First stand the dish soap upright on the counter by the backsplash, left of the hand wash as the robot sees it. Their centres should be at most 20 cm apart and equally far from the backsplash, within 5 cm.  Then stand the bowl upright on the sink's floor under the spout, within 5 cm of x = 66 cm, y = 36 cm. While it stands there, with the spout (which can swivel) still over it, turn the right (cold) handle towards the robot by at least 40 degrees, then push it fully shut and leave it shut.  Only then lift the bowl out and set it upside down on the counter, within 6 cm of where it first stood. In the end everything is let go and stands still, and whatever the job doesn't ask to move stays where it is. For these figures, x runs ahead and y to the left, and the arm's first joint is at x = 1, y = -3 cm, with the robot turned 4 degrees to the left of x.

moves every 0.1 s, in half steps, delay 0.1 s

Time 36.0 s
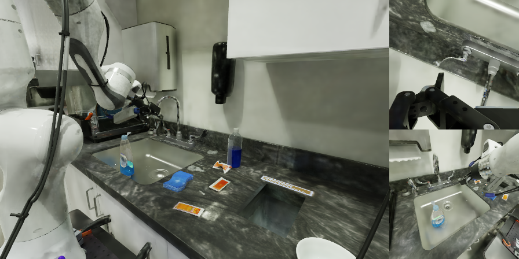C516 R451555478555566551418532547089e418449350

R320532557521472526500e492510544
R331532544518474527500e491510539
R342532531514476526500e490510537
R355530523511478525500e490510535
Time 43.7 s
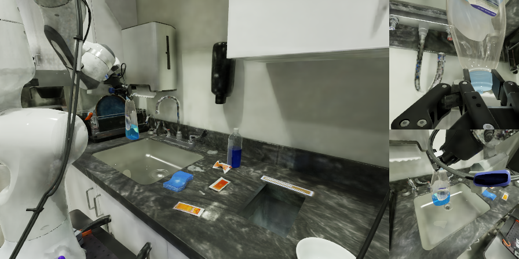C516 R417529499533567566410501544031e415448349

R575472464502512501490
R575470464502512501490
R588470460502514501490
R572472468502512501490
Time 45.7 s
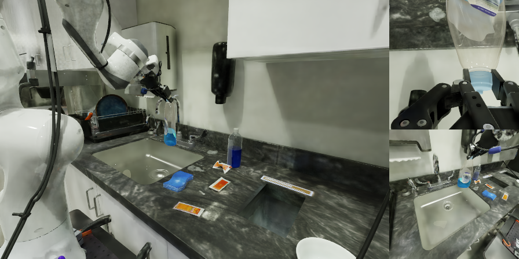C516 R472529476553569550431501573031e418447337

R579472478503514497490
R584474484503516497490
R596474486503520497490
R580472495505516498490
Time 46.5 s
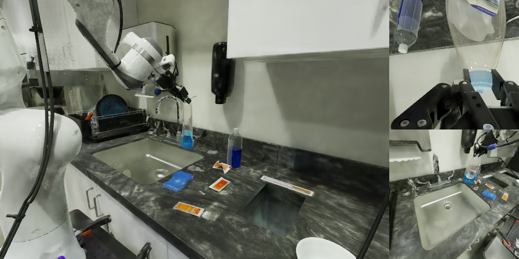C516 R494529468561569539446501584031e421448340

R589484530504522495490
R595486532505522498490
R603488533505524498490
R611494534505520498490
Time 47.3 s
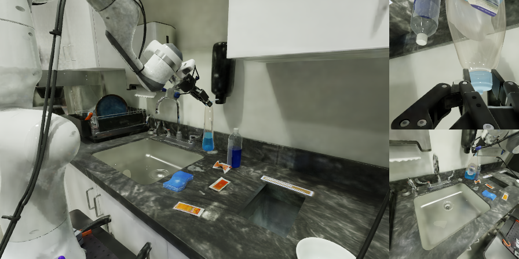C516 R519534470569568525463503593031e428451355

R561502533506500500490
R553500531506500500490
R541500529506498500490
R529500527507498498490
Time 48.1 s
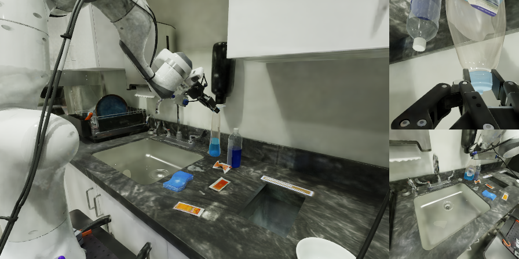C516 R526541472568569523465502594031e432454362

R521490520506496496490
R521484520506496496490
R519480519506498496490
R519476519508498496490
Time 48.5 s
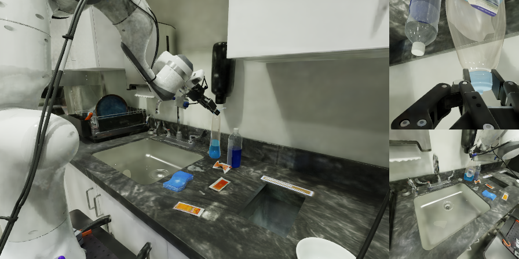C516 R527544472568569524465502594031e433454363

R519474519508498496490
R519474519506496496490
R519474519506496496490
R516478516506498496490
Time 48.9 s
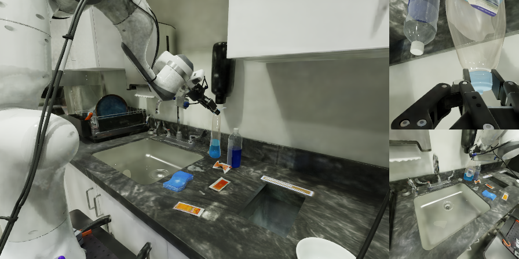C516 R527543473568569525465501594031e433454364

R511486512
R504494508
R498500506
R495502502
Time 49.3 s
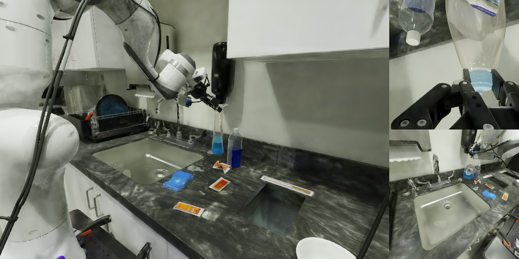C516 R529540475569567526464500593031e433455364

R496502501
hold
hold
hold
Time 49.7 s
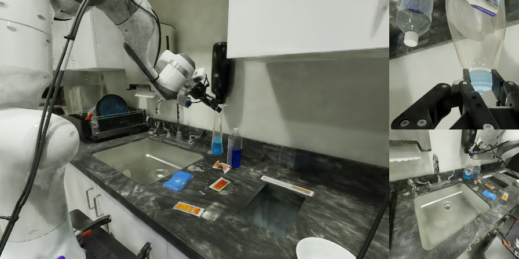C516 R529541475569567527464500593031e433455364

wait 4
R499512497
R499520497
R499524497
R499528497
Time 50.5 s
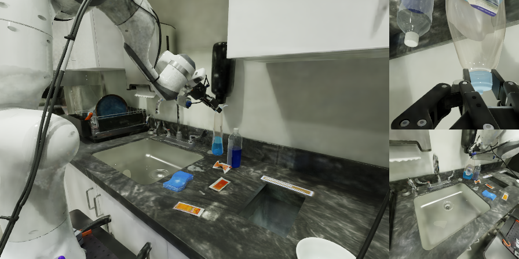C516 R529542475570567526465500594031e433455365

R496528499
R496526499
R496524499
R496524499
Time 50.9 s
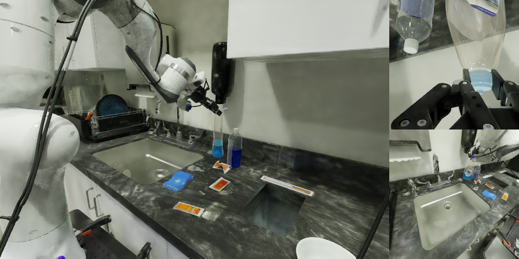C516 R529545475570567526465500594031e434456366

R496522499
R496518499
R497514497
R497508497
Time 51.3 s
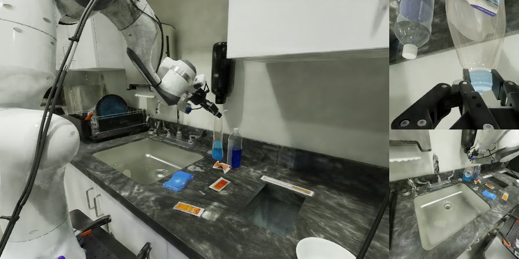C516 R529547475570567526465500594031e434456367

R497506497499498502514
R496504499499498502510
R496506499499498502510
R497506497
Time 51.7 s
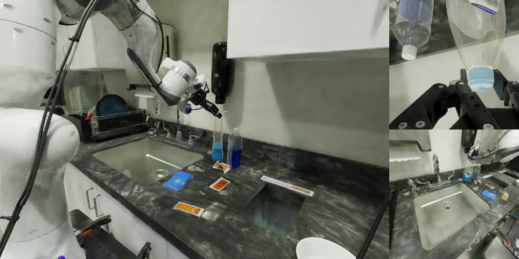C516 R529547475570567526465500594039e434456367

R498506495
R498506495
R498506495
R496506494
R497506497
R497504497
R499502497
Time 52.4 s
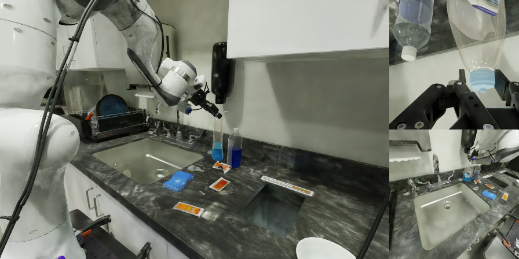C516 R529548475570567527464500593041e435456367

R499502497500500500530
R499502497500500500530
R499500497500500500527
R500498500500500500518
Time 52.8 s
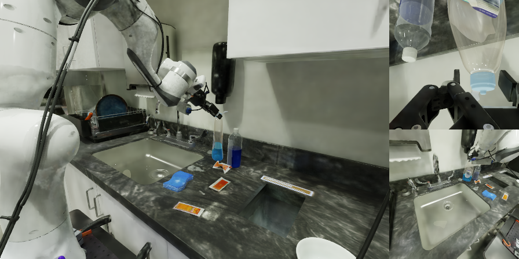C516 R529549475569567526464501593057e435456367

R500496500500500500508
hold
hold
hold
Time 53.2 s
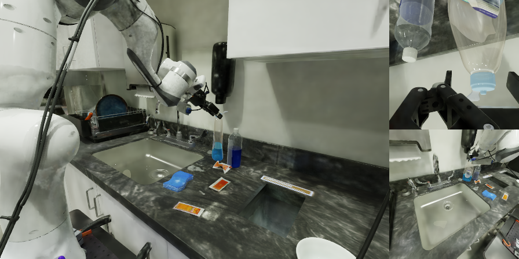C516 R529548475569567526464501593071e434456367

hold
hold
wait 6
R482484492
R465468486
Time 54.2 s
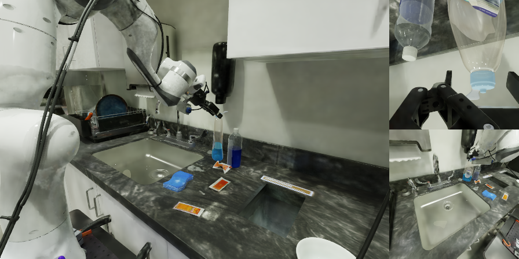C516 R529548475569567527464501593070e434456367

R445450475
R430436464
R440448435495500502470
R454464411490498505470
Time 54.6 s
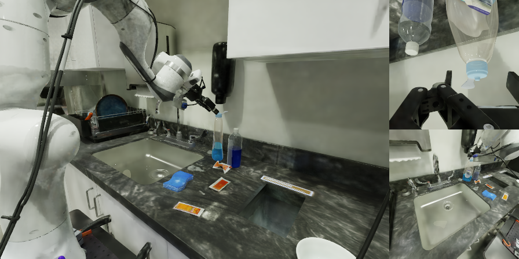C516 R523542473569567528463499593069e431453361

R471482410487498506473
R490502404487496508483
R506514401485494507493
R518524398484494509500
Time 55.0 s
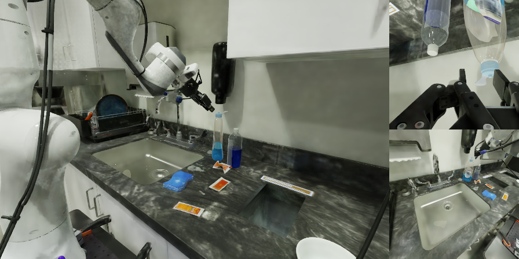C516 R519538462566571526460503592040e427450350

R513520424489494507500
R514520429491492508500
R512520426491492508500
R518522415490490509500
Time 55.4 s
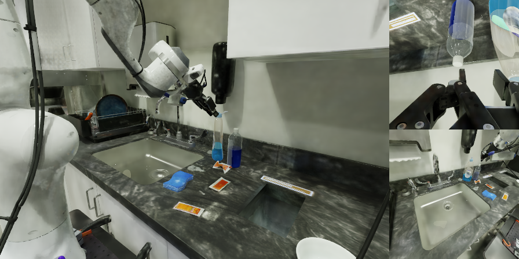C516 R522542449562575522458508590040e426448344

R514516433493492508500
R516516429491492508500
R514518427491492508500
R518520417489492509500
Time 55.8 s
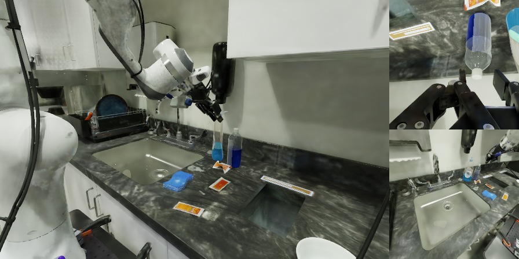C516 R525545438558579520454511588040e426448340

R514516435494492506500
R514514433493492508500
R516516427491492508500
R519520418489490509500
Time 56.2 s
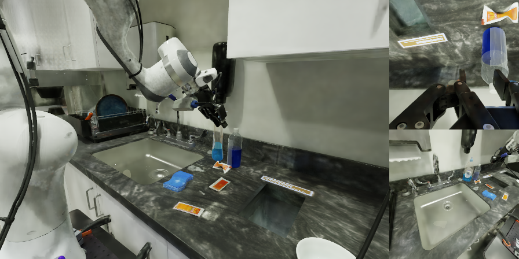C516 R527549427554582518450514586040e426448335

R516514436492492506500
R517516432492492506500
R516516429491492508500
R521520419489492509500
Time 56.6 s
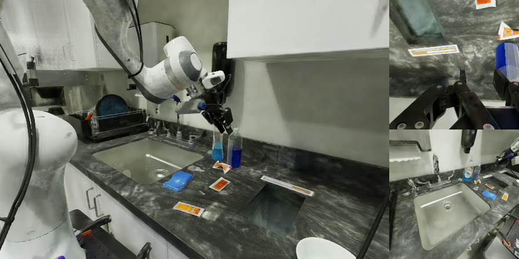C516 R530552416550585515446517582040e425448331

R518514434492494506500
R517514432491494508500
R517516425489494507500
R521520414487492508500
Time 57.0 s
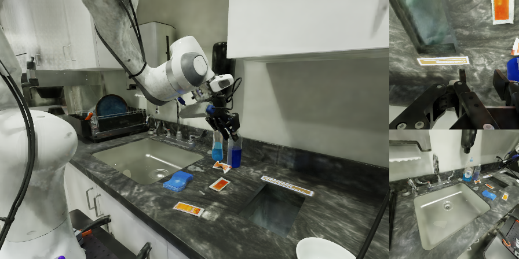C516 R533555405546588513442519579040e426448328

R517514432489494507500
R516514427489494509500
R518516424487494508500
R521518414486494510500
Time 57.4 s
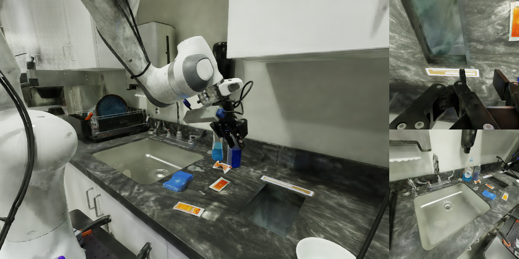C516 R536558394542590510438521576040e426448326

R517514432489496509500
R517514430489494509500
R518516428487494508500
R520518416486492510500
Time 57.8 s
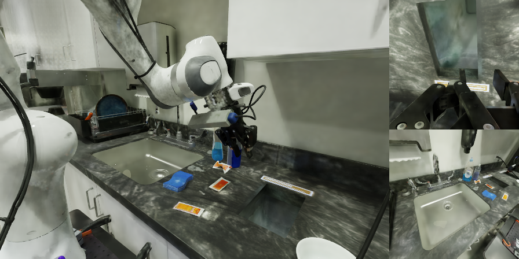C516 R539561383539592506435522573040e427449324

R517514436489494509500
R521514433489494509500
R522516429486494510500
R528518419484494509500
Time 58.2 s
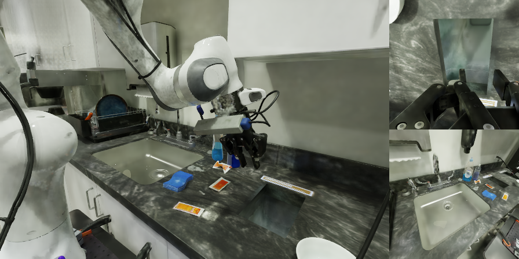C516 R541565372534594503431523569040e427449322

R528512436485496507500
R533512433483496507500
R537514428482494509500
R542516415480494508500
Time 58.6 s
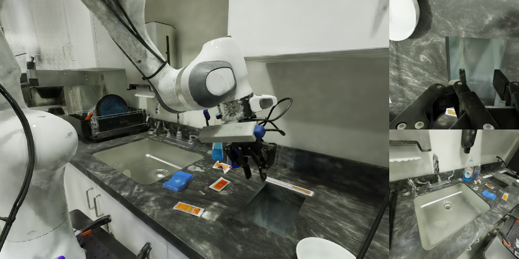C516 R542568361530595500427523565040e428449322

R538510431483496507500
R541510429481496506500
R540510431481494506500
R541510429481494506500
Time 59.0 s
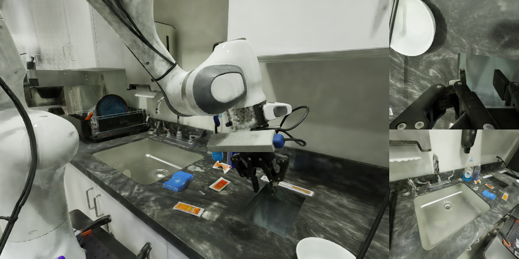C516 R545571351526596496424523561040e431449324

R540508431481496506500
R537502447484498503500
R536498457485498501500
R533496465485498501500
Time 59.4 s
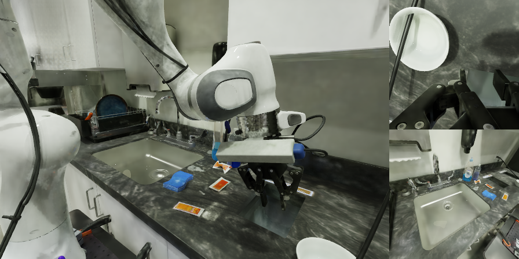C516 R547574342523597493421523557040e434449329

R532494467487498500500
R532492469487500500500
R531492470487500500500
R531490472490500499500
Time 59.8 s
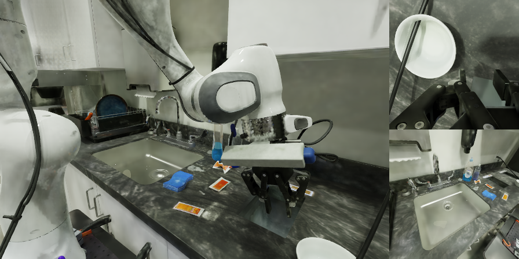C516 R548576338521597490420523555040e436450333

R530490474490500499500
R530490474490500499500
R529488478490500499500
R527488482491502497500
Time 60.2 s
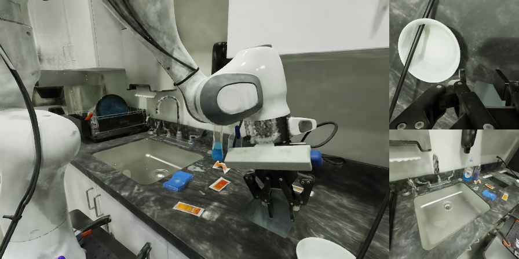C516 R549576336520597489419523554040e437450336

R524486485492502497500
R523486487492502497500
R523484489495502496500
R523484489495502496500
